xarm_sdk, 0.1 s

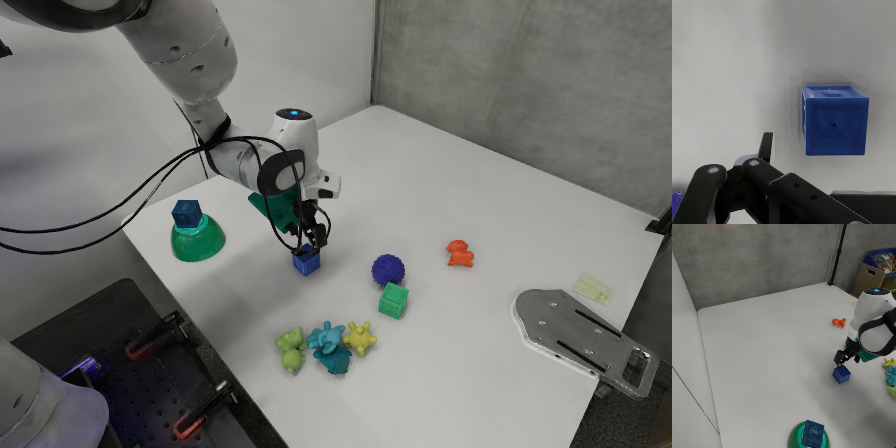R 551 78 97, -2 -1 -100, 11 99 -1, 88. Camera 177 -394 723, 52 51 -68, 70 -72 0
arm.set_servo_cartesian([551.2, 77.5, 96.6, -179.2, -0.9, 173.9])
arm.set_gripper_position(850)

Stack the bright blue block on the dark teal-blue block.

arm.set_servo_cartesian([556.3, 85.0, 92.1, -180.0, -0.2, 175.6])
arm.set_gripper_position(844)
